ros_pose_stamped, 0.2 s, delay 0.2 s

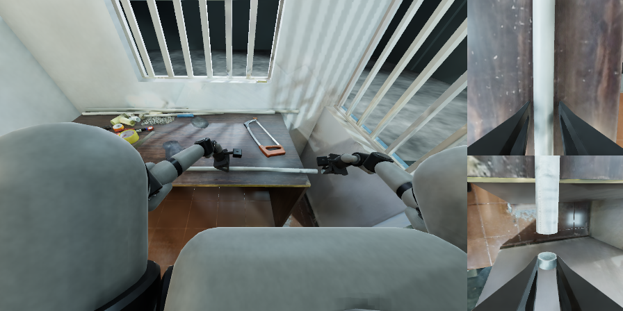R 538 -415 20, 26 20 -94, 96 -5 26, 20. L 558 92 17, 0 -34 -94, -100 2 -1, 32. Base. Camera 63 58 622, 70 0 -72, 0 -100 0
right_pose: {position: {x: 0.5380, y: -0.4148, z: 0.0197}, orientation: {x: 0.705, y: 0.689, z: 0.166, w: 0.022}}
right_gripper: {position: 0.0201}
left_pose: {position: {x: 0.5577, y: 0.0922, z: 0.0173}, orientation: {x: 0.690, y: -0.702, z: 0.125, w: 0.121}}
left_gripper: {position: 0.0322}
base: {forward: 0.0000, left: 0.0000, turn_left: 0.000}

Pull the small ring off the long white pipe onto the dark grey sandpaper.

right_pose: {position: {x: 0.5429, y: -0.4095, z: 0.0762}, orientation: {x: 0.706, y: 0.687, z: 0.172, w: 0.025}}
right_gripper: {position: 0.0000}
left_pose: {position: {x: 0.5578, y: 0.0922, z: 0.0175}, orientation: {x: 0.690, y: -0.702, z: 0.125, w: 0.121}}
left_gripper: {position: 0.0450}
base: {forward: -0.0002, left: 0.0001, turn_left: -0.001}
